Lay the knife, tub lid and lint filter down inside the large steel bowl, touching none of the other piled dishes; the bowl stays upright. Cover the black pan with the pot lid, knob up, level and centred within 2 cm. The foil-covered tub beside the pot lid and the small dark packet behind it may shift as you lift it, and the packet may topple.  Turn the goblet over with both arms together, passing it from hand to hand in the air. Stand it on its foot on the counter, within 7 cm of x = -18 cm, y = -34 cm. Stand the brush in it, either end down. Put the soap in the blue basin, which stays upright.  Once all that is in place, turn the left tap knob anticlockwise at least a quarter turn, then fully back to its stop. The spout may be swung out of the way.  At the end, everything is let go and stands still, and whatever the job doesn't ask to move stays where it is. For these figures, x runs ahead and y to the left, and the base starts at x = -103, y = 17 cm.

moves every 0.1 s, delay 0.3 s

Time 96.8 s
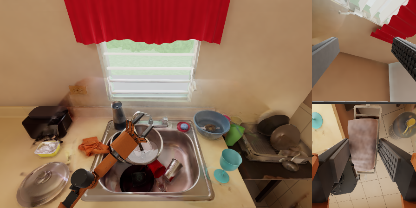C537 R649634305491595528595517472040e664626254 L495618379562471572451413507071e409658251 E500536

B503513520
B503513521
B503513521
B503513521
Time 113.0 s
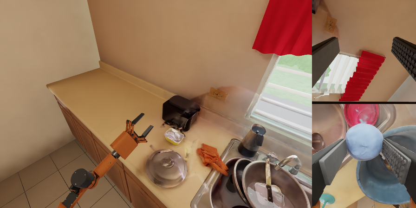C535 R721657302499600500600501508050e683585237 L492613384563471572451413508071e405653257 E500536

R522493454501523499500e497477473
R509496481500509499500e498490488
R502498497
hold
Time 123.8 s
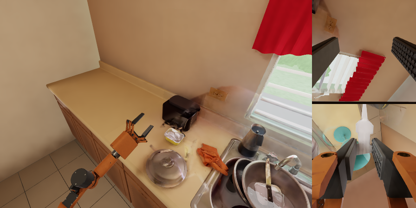C535 R703629237490583445553457427022e679575215 L492613384563471572451413508071e405653257 E500536

R479474471485481522490e501477500
R481474474486483521490e501479502
R483475478487486520490e501481503
R485477481488489518490e501484504
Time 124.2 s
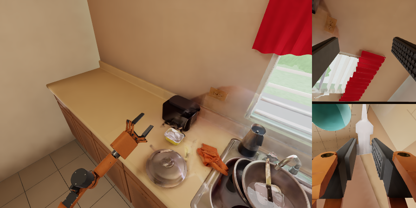C535 R693619223488565425585468459022e680564212 L492613384563471572451413508071e405653257 E500536

R488480485489491516490e501487504
R491483489491493513490e501489504
R494487492494496509490e500492503
R496493495497498506490e500496501
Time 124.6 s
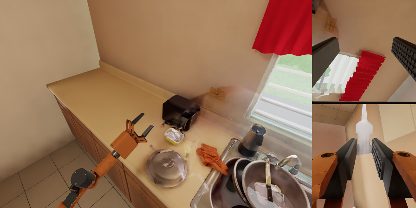C535 R686609214488547412598489481022e680557213 L492613384563471572451413508071e405653257 E500536

R498498498e500499501
hold
hold
hold
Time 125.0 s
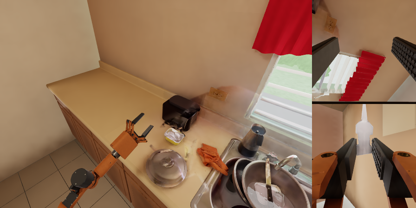C535 R683604211488539409599500487022e681554214 L492613384563471572451413508071e405653257 E500536

hold
R501504501e501499503
R501515504500498501490e502497509
R501529505500497502490e504495516
R500540504500497502490e505494522
R498546501e505493527
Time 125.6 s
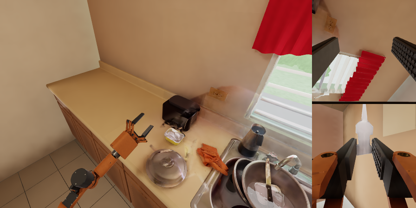C535 R683606212488539409599501488022e681553216 L492613384563471572451413508071e405653257 E500536

R496547498e505493530
R495544494499502500490e504494531
R496537492499502499490e503495528
R497528492499502497490e502497521
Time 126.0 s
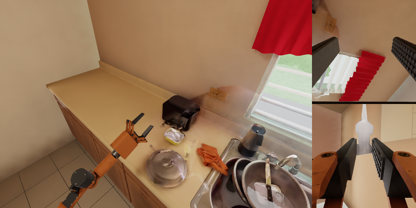C535 R683623213490540409600503491022e683550224 L492613384563471572451413508071e405653257 E500536

R498516493e501499512
R500506497e501500504
hold
hold
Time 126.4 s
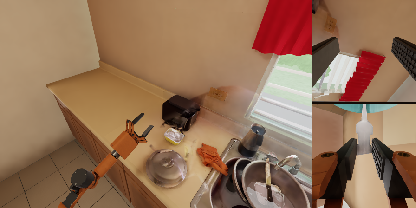C535 R681637210488539409599501488022e684548234 L492613384563471572451413508071e405653257 E500536

hold
hold
R500500500500500500533
R500500500500500500533
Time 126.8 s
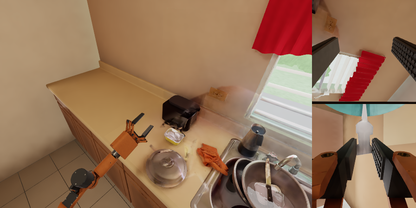C535 R681637209488538408599501488022e684548235 L492613384563471572451413508071e405653257 E500536

R500491501500500500530
R500482501500500500511
R501473508
R502466514
R502465517
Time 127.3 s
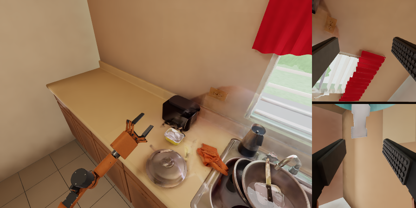C535 R681635210489538408599500488052e684548234 L492613384563471572451413508071e405653257 E500536

R502465517
R501480510
R500496503
hold
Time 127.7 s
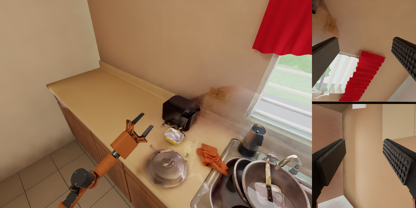C535 R682621216489538408599500488053e683550228 L492613384563471572451413508071e405653257 E500536

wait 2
R503503506502500498500e500500502
R511511525507498492500e501500512
R519522551513496485500e503500525
R524530578520495480500e503501538
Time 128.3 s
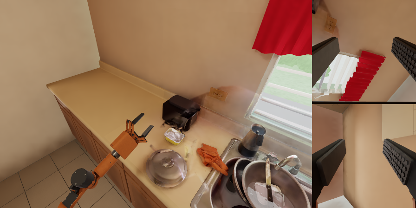C535 R683618218489539409599500488053e683550228 L492613384563471572451413508071e405653257 E500536

R524534605526495478500e501503548
R518535628531496478500e499506556
R506532648536498481500e495509561
R489526660539500485500e491512562
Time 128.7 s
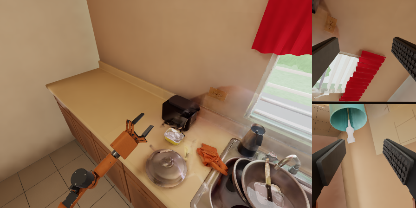C535 R691628243505560420597478490053e684551238 L492613384563471572451413508071e405653257 E500536

R472518664540502490500e486515562
R456509658539504496500e483518558
R446500644536506501500e481519552
R442493625532506505500e480518545
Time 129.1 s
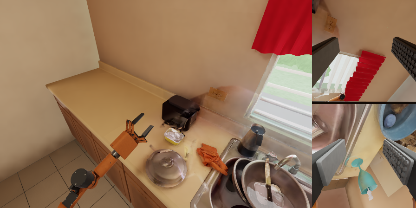C535 R691640306526589461588462472053e681554262 L492613384563471572451413508071e405653257 E500536

R446489601526505506500e482516535
R457490572519504506500e486513526
R473493541511503505500e492509514
R490497515504501502500e497504505
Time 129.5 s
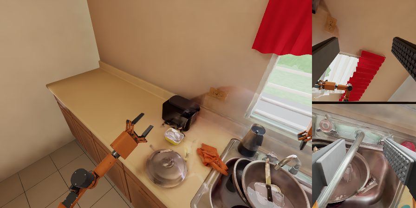C535 R670639363523597508585484449053e674561283 L492613384563471572451413508071e405653257 E500536

R498500502
hold
hold
hold
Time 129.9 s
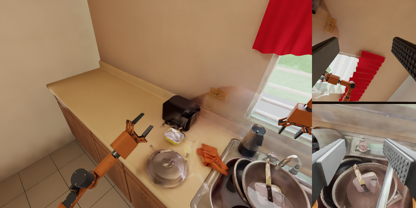C535 R660636379518596521584496446053e670565290 L492613384563471572451413508071e405653257 E500536

hold
R500505501499500501500e499502502
R499519502496500503500e495506507
R498537503493499506500e491512512
R497551502492499508500e487517516
R498559499491500508500e484520518
R499561496491500507500e482520519
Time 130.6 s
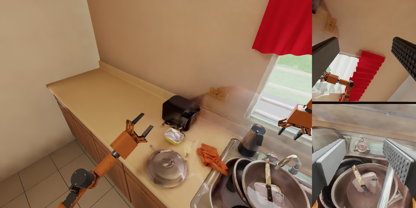C535 R661641379515597517583497445053e669566291 L492613384563471572451413508071e405653257 E500536

R499556493492501507500e483519516
R500544492494501505500e486516512
R500528494496501503500e491511507
R499511498e496505504
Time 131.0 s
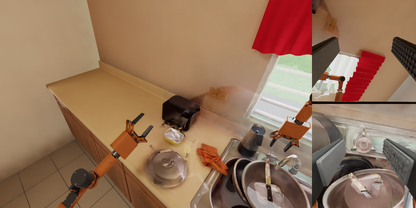C535 R661665379504600505584499446053e663573298 L492613384563471572451413508071e405653257 E500536

R499502500
hold
hold
hold
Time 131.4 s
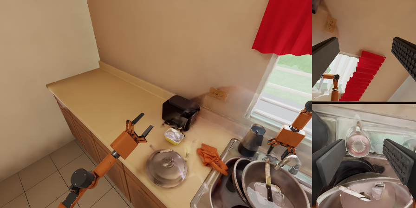C535 R662675376500600500583499445053e660577301 L492613384563471572451413508071e405653257 E500536

R499501500500500500460
R498501501500500500460
R498501501500500500460
R498501500500500500466
R499501500500500499466
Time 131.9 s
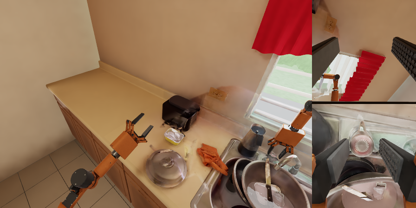C535 R660674377500600500583501445039e660577301 L492613384563471572451413508071e405653257 E500536

R499501500500500499466
R498501501
R498501501
hold
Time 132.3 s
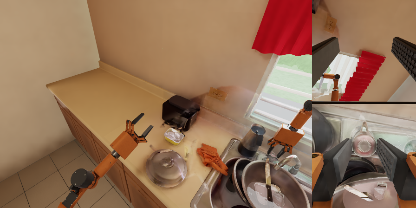C535 R660674378500600501584500445036e660577301 L492613384563471572451413508071e405653257 E500536

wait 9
R499501500500486501490
R499501500500472501490
R499501500500461500490
R499501500500453500490
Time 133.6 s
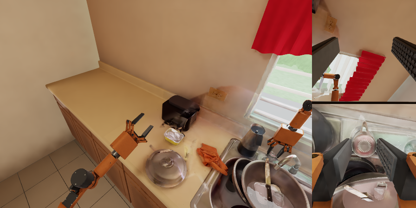C535 R660674378501600501586500449036e659577301 L492613384563471572451413508071e405653257 E500536

R499501500500451500490
R499501500500451500490
R499501500499450500490
R499501500499451500490
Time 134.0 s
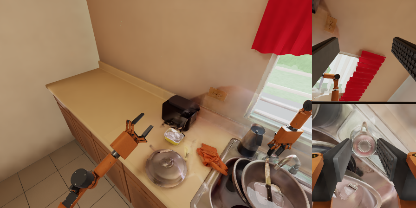C535 R660674378500600501600500500036e659577301 L492613384563471572451413508071e405653257 E500536

R499501501500455500490
R499501500500459500490
R499501500500471500490
R499501500500482500490
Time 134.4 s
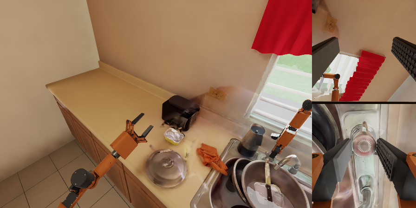C535 R660674378500600500566500575036e659577302 L492613384563471572451413508071e405653257 E500536

R499501500500491500490
hold
hold
hold
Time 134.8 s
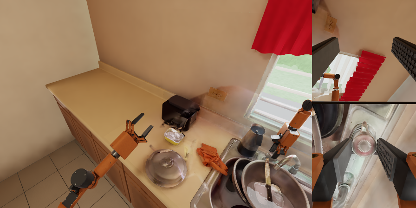C535 R659674378501600500533499595036e659576302 L492613384563471572451413508071e405653257 E500536

R499501500500516500490
R499501500500532500490
R499501500500542500490
R499501500500548500490
R499501500500549500490
